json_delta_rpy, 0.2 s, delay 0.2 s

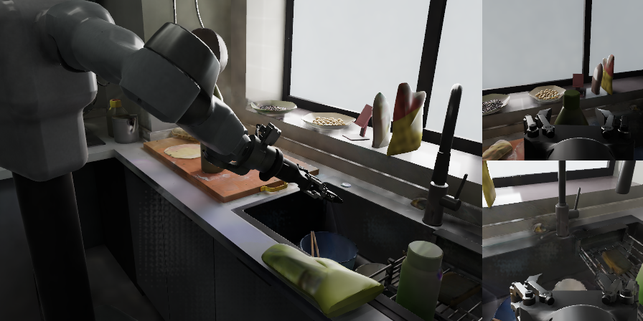R 367 -606 131, 64 -58 -51, -67 -75 1, 88. L 484 -54 353, 74 -63 -23, -65 -76 0, 72. Camera -490 -921 553, 77 53 -35, 56 -83 0

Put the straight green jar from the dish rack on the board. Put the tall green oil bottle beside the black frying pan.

{"right": {"position": {"x": -28.8, "y": -42.3, "z": 2.2}, "rotation": {"roll": 1.4, "pitch": 1.6, "yaw": 2.5}, "grip": 1.00}, "left": {"position": {"x": 0.2, "y": 0.2, "z": 0.4}, "grip": 0.79}}
